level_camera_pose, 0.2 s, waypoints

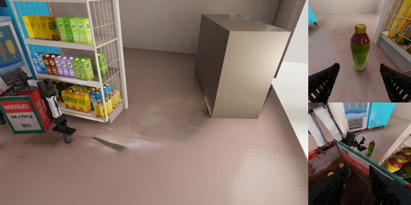R -1195 762 1523, -58 45 68, 76 -1 65, 49. L -1378 1005 1827, 51 38 77, 83 0 -55, 94. Camera 1074, 0 53 85, 100 0 0
R201690631442545568576499565049 L156751707551538577583500445094

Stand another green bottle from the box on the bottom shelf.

R194700628441555559570499571049
